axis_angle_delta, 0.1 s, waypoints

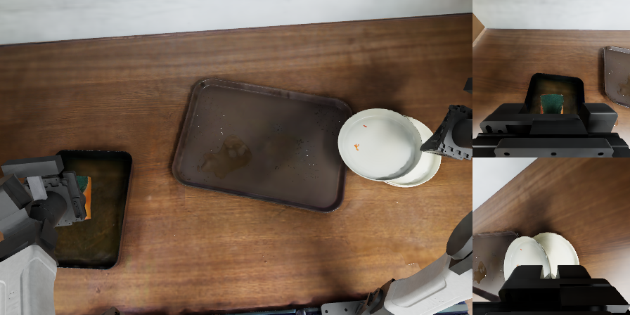R 335 -419 81, 50 18 -85, -29 -89 -36, 1. L 275 347 96, 70 1 -72, 2 -100 0, 36. Camera 37 10 884, 36 -1 -93, -8 -100 -2

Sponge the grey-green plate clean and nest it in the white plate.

right position: 0.7 -0.5 1.2; rotation: -0.52 -0.70 0.48 2.1; gripper: 0.0
left position: -0.4 -0.3 -0.5; rotation: 0.02 0.17 -0.99 1.0; gripper: 0.0
